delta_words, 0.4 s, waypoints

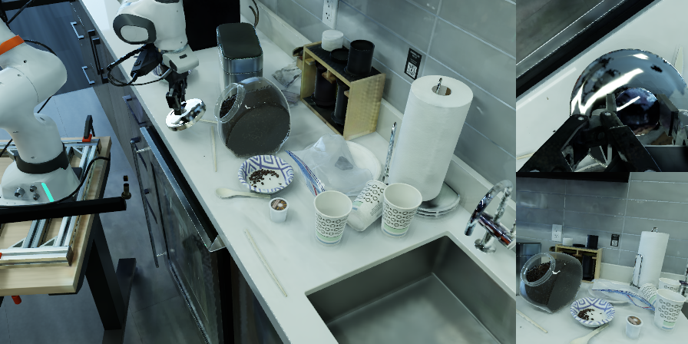R -226 820 1244, 0 100 8, 14 -8 99, 43. Camera 921, 0 65 76, 100 0 0

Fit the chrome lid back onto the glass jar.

R right 61 up 88 near 51 tipnear 3 ccw 14 tipright 30 close 40
